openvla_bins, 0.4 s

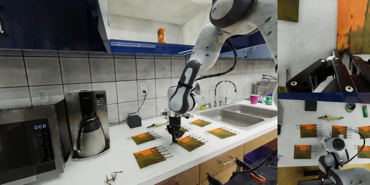R 230 305 713, 5 99 13, 47 9 -88, 14. Camera 424, -5 -99 -13

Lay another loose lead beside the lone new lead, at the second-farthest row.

123 115 123 128 130 128 58
